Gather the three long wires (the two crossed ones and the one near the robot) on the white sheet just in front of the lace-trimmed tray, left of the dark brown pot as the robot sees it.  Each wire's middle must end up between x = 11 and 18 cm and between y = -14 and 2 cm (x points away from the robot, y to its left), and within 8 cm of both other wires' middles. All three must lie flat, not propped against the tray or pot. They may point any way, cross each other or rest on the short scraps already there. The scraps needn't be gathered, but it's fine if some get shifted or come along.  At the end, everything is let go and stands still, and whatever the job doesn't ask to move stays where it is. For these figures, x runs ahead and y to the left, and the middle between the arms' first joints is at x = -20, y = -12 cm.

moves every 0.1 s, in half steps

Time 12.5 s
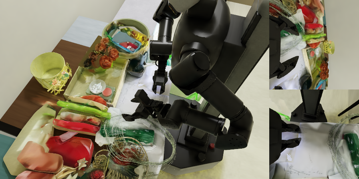C557 R537810441496597476401500517021e553710523 L484773397429559538549501587092e599698335

R522510496496494501500e500494508
R515508502
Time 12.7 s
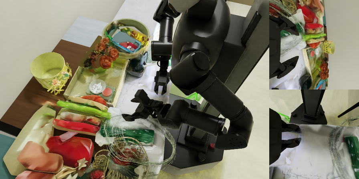C557 R540812441496597476401500515021e553709523 L484773397429559538549501587092e599698335

R510504497498498501500
R509504495
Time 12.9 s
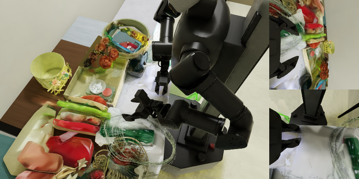C557 R541812440497597475401501515021e553709524 L484773397429559538549501587092e599698335

R503506497
R499508498
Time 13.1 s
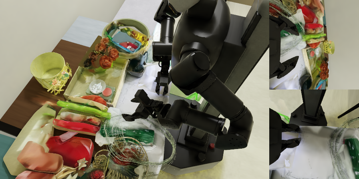C557 R542813440497597475401501515021e554710524 L484773397429559538549501587092e599698335

R496508499
R496506499
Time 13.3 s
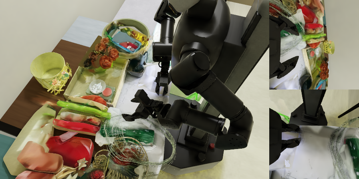C557 R542814441497597475401500515021e554710523 L484773397429559538549501587092e599698335

R497506497
R497506497
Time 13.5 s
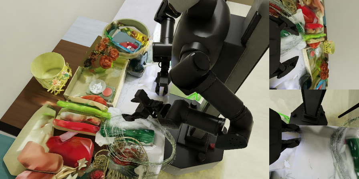C557 R542815441497597475401500515021e554710523 L484773397429559538549501587092e599698335

R497502497
R497500497
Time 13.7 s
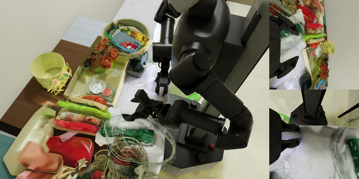C557 R541815440497597475401500515021e554710523 L484773397429559538549501587092e599698335

R497500497
R497500497
R497500497
hold
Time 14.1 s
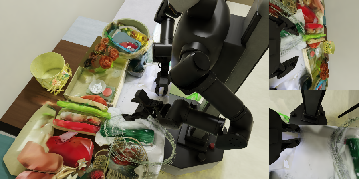C557 R541815440497597475401500515021e554710523 L484773397429559538549501587092e599698335

hold
hold
R498500501499498502479
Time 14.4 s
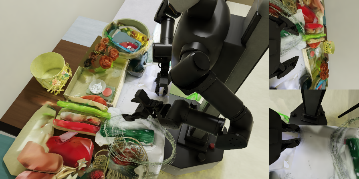C557 R541815440496597474401500514017e554710523 L484773397429559538549501587092e599698335

R498502501499498502479
R501502504502500499486
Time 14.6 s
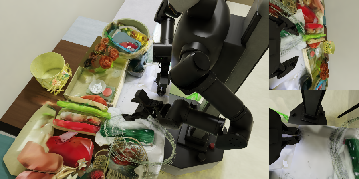C557 R541815440496597474401499514001e554710523 L484773397429559538549501587092e599698335

R501500504
R485476504
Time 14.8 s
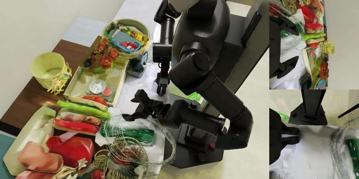C557 R541815440497597475401500514001e553710523 L484773397429559538549501587092e599698335

R470450504
R468458496
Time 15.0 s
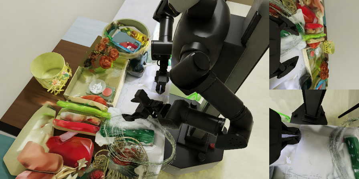C557 R538810441497597475401500514001e552708524 L484773397429559538549501587092e599698335

R484482494
R499496498
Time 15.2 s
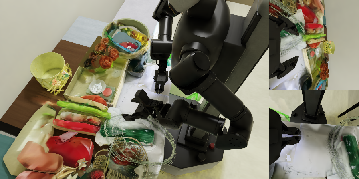C557 R537809441496597475401500514001e552708524 L484773397429559538549501587092e599698335

R499498496
R499498496
R499498496
R499498496
R499498496
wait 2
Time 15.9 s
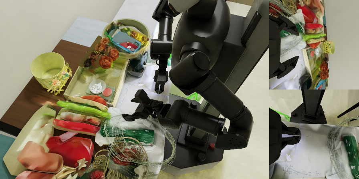C557 R537809440496597475401500514001e552708524 L484773397429559538549501587092e599698335

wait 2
R469498502
R440498502
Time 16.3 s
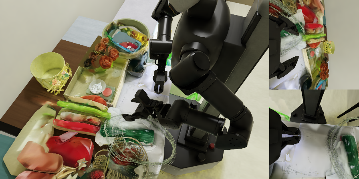C557 R535809440497597474401501514001e550707524 L484773397429559538549501587092e599698335

R425498506
R425500506
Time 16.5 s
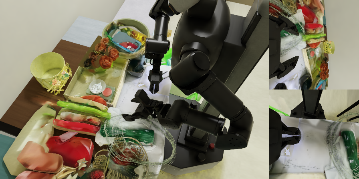C557 R528808440497597474401501514001e546705523 L484773397429559538549501587092e599698335

R425500506
R427500507
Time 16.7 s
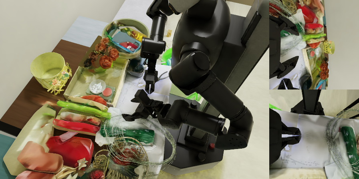C557 R521808440497597474401501514001e543703521 L484773397429559538549501587092e599698335

R427500507
R423500507e480492487
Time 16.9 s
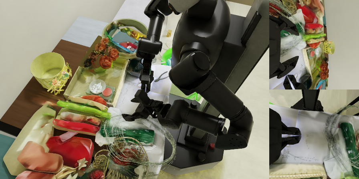C557 R514808441497597474401501514001e540702520 L484773397429559538549501587092e599698335

R427498507e484494486
R431502504
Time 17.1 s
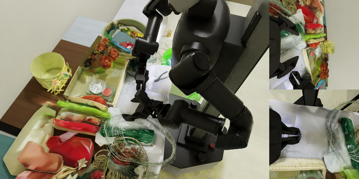C557 R507808441497597474401501514001e538701518 L484773397429559538549501587092e599698335

R429506505
R428508509
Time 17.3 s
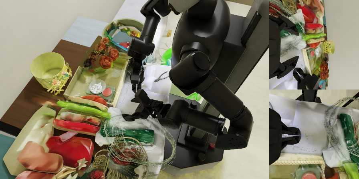C557 R502808441497596474401501514001e537700516 L484773397429559538549501587092e599698335

R442514510
R457516508
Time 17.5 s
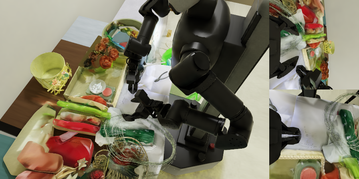C557 R495810441497597474401500514001e534700514 L484773397429559538549501587092e599698335

R467516507
R472514505501502502500e501510487
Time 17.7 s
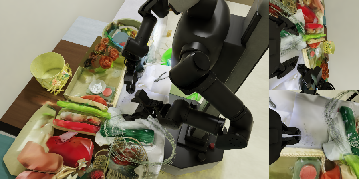C557 R491811441496597474401500514001e533700512 L484773397429559538549501587092e599698335

R477512506e503512489
R486512502
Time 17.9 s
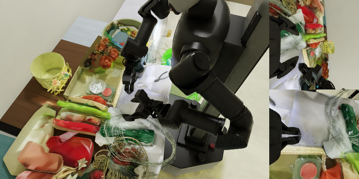C557 R489812442496597474401499515001e534701511 L484773397429559538549501587092e599698335

R487508499
R490506501
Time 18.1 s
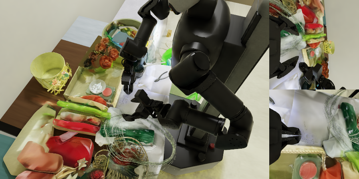C557 R488812442496597474401500515001e533701510 L484773397429559538549501587092e599698335

R492506502
R497510503
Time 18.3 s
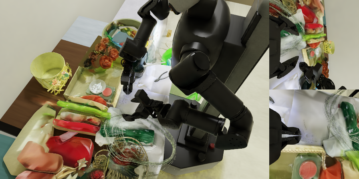C557 R487812442496596474401500515001e533701510 L484773397429559538549501587092e599698335

R499512502
R503514503
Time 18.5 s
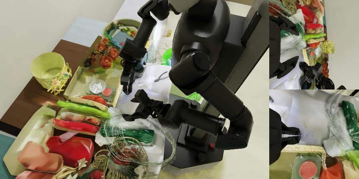C557 R487813442495596474401499515001e533701509 L484773397429559538549501587092e599698335

R502510501
R505508503e510512497
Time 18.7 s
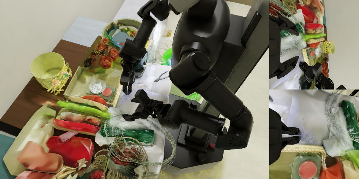C557 R487814441495596474401499515001e533702509 L484773397429559538549501587092e599698335

R505508505e510512499
R507508504
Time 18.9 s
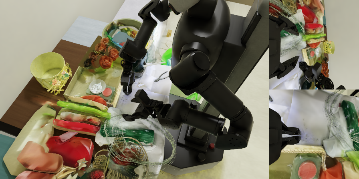C557 R487814441495596474401499514001e534703509 L484773397429559538549501587092e599698335

R504506505
R504504505
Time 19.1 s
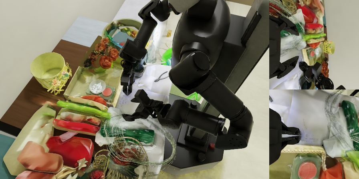C557 R487814441495596474401499515001e534703509 L484773397429559538549501587092e599698335

R504504505
R503504503
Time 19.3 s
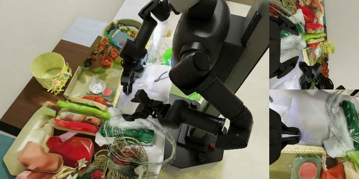C557 R487814442495596474401499515001e534703509 L484773397429559538549501587092e599698335

hold
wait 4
R501502502500500500518
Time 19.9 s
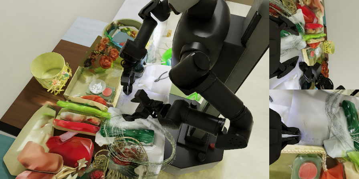C557 R487814442495597474401499515002e534703509 L484773397429559538549501587092e599698335

R501500502500500500518
R500498500500500500514
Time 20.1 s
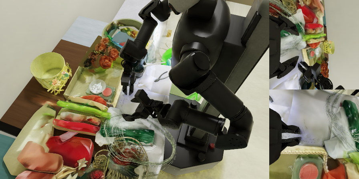C557 R488815442496597475401500515014e534703509 L484773397429559538549501587092e599698335

R497490497500500500506
R507446496
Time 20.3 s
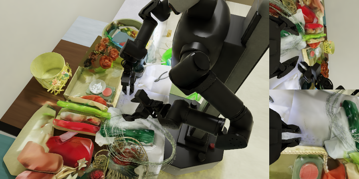C557 R489813443496597475401500515017e534702510 L484773397429559538549501587092e599698335

R517402495
R526384497
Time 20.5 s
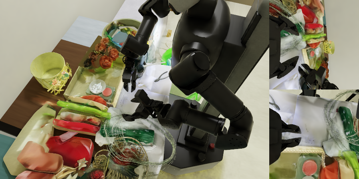C557 R491806443497597476401501515018e534700513 L484773397429559538549501587092e599698335

R539388500e519478553
R527434499e517494531
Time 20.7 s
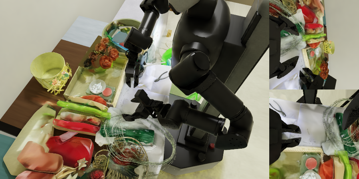C557 R495795444496597476401500516018e536697519 L484773397429559538549501587092e599698335

R506476490
hold
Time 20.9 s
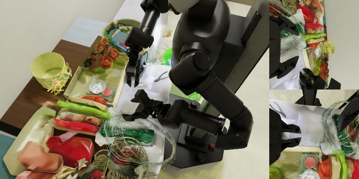C557 R496793443496597475401500515018e536697520 L484773397429559538549501587092e599698335

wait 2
R492516523508504498500
R485534545516506498500
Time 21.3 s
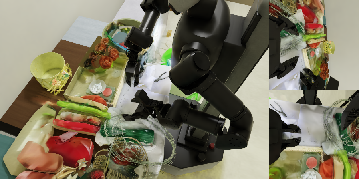C557 R495795446496598478401500517018e536697519 L484773397429559538549501587092e599698335

R485536550516506498500
R486536547515508496500
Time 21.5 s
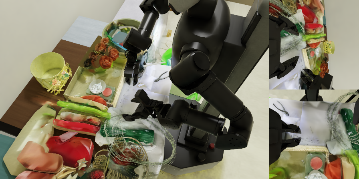C557 R494799451497599484402500519018e535697518 L484773397429559538549501587092e599698335

R481538553518508497500
R484536548518506497500
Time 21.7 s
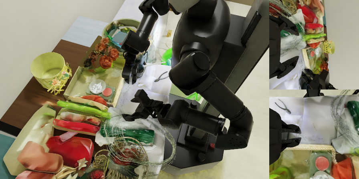C557 R492803456498599490402500522018e534698516 L484773397429559538549501587092e599698335

R489536536514506496500
R488532526510504497500
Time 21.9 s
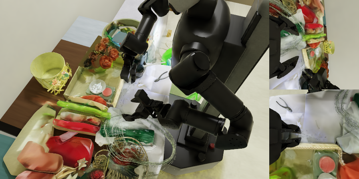C557 R491806460499600495403500524018e533698514 L484773397429559538549501587092e599698335

R495530518508502498500
R497524513506502498500
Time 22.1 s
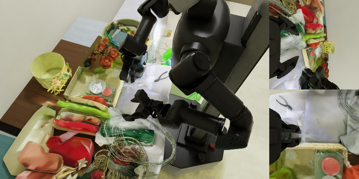C557 R490809462499600497403500525018e533699512 L484773397429559538549501587092e599698335

R498520509504502499500
R498516507
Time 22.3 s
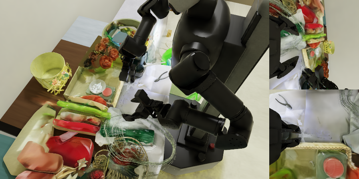C557 R490811463499600499403500526018e533700511 L484773397429559538549501587092e599698335

R499512504504502499500
R499508504
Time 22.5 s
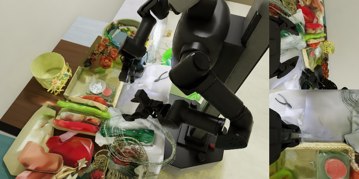C557 R490812464500600500404500527018e533700510 L484773397429559538549501587092e599698335

R498508499
R500510500
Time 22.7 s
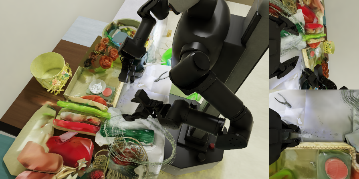C557 R489813464500600500404500527018e533701509 L484773397429559538549501587092e599698335

R501510498
R501510498
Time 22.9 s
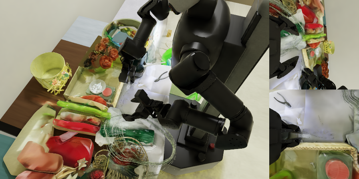C557 R490813464500600500404500527018e533701509 L484773397429559538549501587092e599698335

R499508496
R499504498
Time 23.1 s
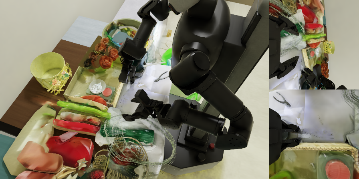C557 R490814464500600500404500527018e533701509 L484773397429559538549501587092e599698335

Re506508500
Re506508500
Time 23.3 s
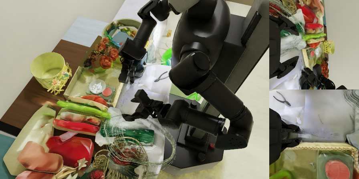C557 R489814464500600501404500526018e533702509 L484773397429559538549501587092e599698335

R503502497
hold
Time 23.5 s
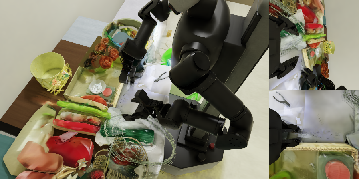C557 R490814464500600500404500527018e534702509 L484773397429559538549501587092e599698335

hold
hold
hold
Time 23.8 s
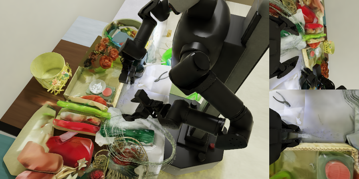C557 R490815464500600500404500527018e534702509 L484773397429559538549501587092e599698335

hold
hold
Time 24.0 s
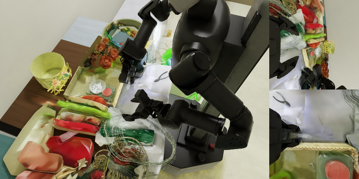C557 R490814464500600500404500526018e534702509 L484773397429559538549501587092e599698335

hold
hold
R500500500500500500482
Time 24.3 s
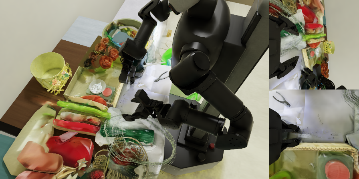C557 R490814464500600500404500526015e534702509 L484773397429559538549501587092e599698335

R500500500500500500482
R500500500500500500489
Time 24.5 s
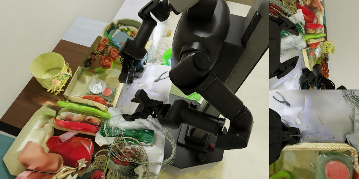C557 R489814464500600500404500527001e534702509 L484773397429559538549501587092e599698335

hold
hold
